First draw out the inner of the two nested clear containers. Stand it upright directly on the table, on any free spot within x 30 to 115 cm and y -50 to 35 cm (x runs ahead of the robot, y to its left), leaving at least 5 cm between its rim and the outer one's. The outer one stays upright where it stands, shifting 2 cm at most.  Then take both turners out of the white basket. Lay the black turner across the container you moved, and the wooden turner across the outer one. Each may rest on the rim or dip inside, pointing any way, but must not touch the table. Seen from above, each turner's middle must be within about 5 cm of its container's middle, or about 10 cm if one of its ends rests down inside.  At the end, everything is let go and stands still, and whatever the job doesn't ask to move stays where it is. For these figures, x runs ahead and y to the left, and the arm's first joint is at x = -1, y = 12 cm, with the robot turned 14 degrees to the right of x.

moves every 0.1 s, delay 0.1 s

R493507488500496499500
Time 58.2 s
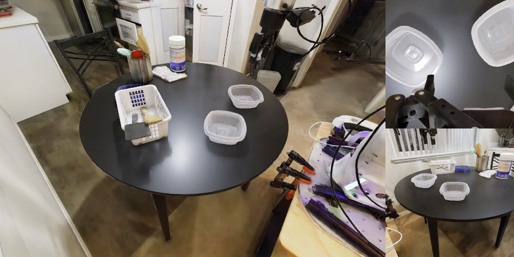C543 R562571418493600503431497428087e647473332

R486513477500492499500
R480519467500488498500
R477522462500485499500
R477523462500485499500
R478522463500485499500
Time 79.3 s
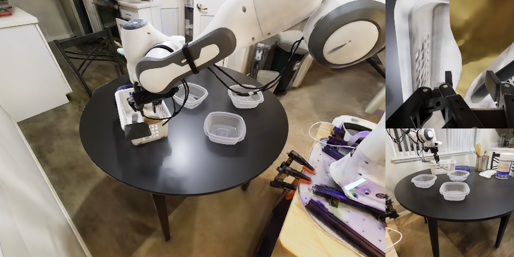C543 R454619397492598516413501451046e570522351

R493509505
R493510505
R493511505
R493512505
R494510505
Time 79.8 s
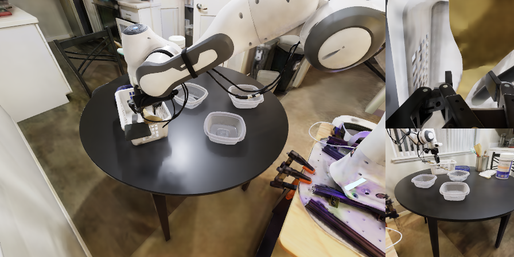C543 R453622397492598517413501451046e570524352

R494507504
R494504504
R494502504
R495502504
R495502503
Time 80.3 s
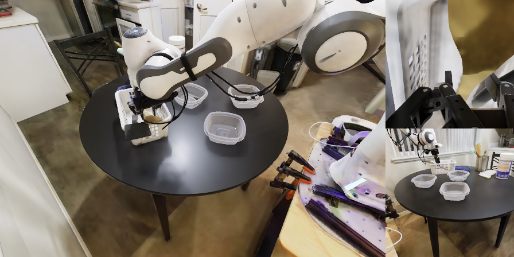C543 R453623398491598517413501451046e569526352

R496503503
R497502502
R498501501
hold
hold
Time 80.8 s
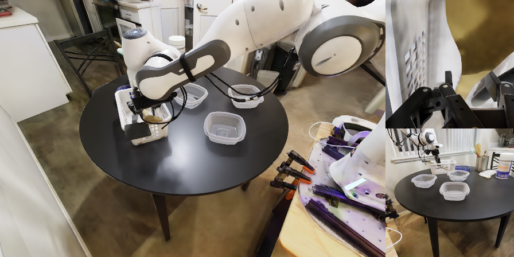C543 R452624399491598517413500451046e569527352

hold
hold
R501500498
R501500498
R501500498
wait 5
R502500500500500500460
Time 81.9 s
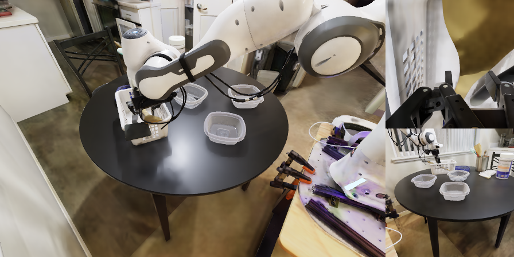C543 R452623398490598517413500451046e569527352

R502500500500500500460
R502500500500500500460
R502500499500500500466
R502500499500500500470
R502500499500500500470
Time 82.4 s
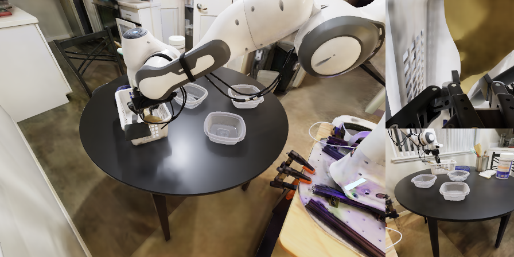C543 R452623398490598517413500451030e569527352

R502500499500500500470
hold
hold
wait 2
R504489495
R506478491
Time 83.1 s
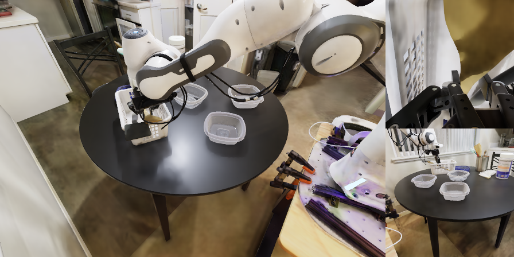C543 R452623398490598517413500451029e569525351

R506471489507501501490
R505466489515501503490
R506466491522502504490
R508469491526502504490
R509470493527502505490
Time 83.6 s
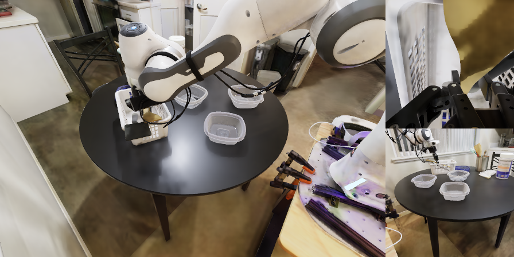C543 R452614395487594533412504453029e572518344

R509470495527502505490
R510463496523501505490
R511457497520501505490
R523462498514505503490
R535470498508509502490
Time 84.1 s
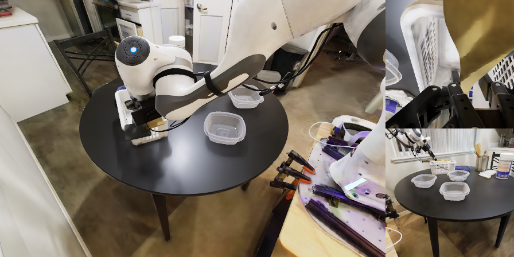C543 R456604392484580557410512457029e576509331

R543479498504511501490
R549485499503512500490
R551488498503513499490
R553489497503513499490
R538488497502509500490
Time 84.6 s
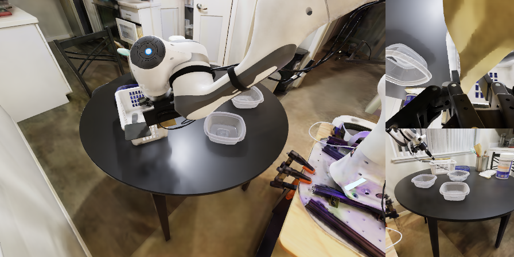C543 R473603391492579561405513471029e583501327

R537487497502509500490
R539486498502510500490
R544486498503512500490
R533485499503509500490
R534485498503509500490
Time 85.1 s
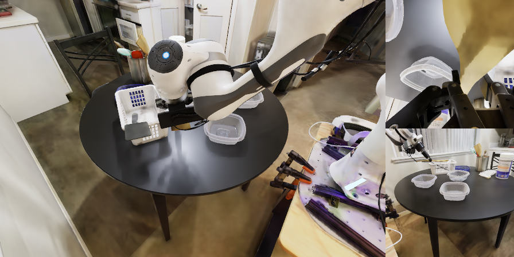C543 R490604389501580561402513484029e590494325

R536485499503510500490
R542485500503512500490
R530484500503509501490
R531483500503509501490
R534483500503510501490
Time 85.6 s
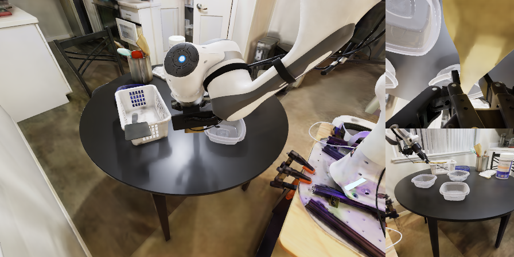C543 R504605388509579560401514497029e597488326

R540484500503512501490
R529483501503509501490
R531484501503510501490
R533484502503511501490
R539485502503513501490
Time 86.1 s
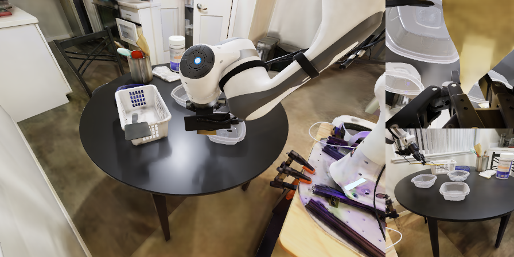C543 R518605386517579559401514508029e603485327

R527485503503509501490
R527491502503509501490
R527497503503509501490
R529501503503510501490
R519510505503507501490
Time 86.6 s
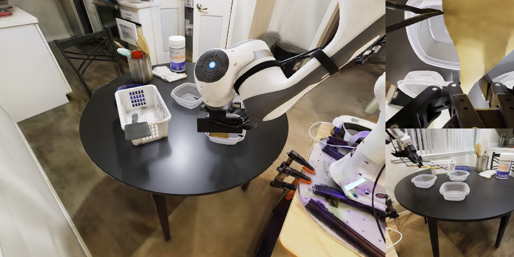C543 R532609385524579556403515521029e607482329

R508515506503504502490
R497518507503502502490
R490518508504500503490
R485515510504500502490
R483512511504500502490
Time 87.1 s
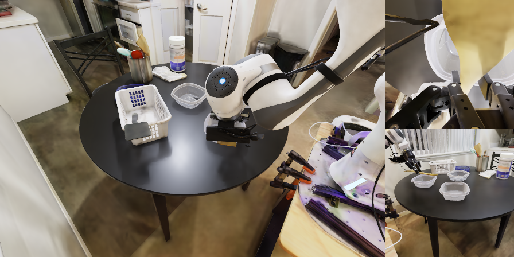C543 R539619383527579555404516524029e605483328

R481509512504500502490
R481507511503500502490
R481505510503500502490
R481504510503500502490
R481504510503501503490
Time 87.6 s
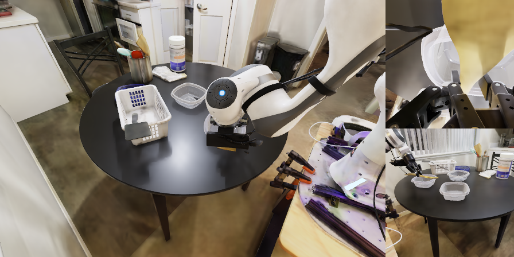C543 R540623384527579556404516524029e602485326

R480504510502501503490
R481502510502501502490
R481500510502500502490
R481497509502500502490
R480496508502500502490
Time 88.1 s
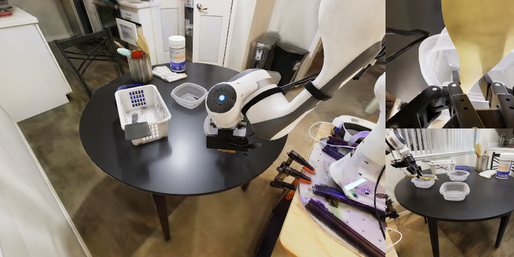C543 R540625384526579556404515524029e600486326

R480495508502501502490
R480495509502501502490
R481495509502501502490
R485496507
R491498504
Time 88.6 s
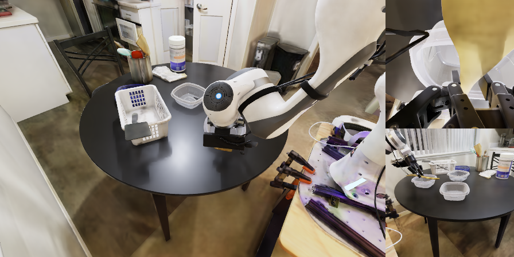C543 R536624386525578557404513525029e599487326

R496499501
hold
R502499499
R503498499
R503498499
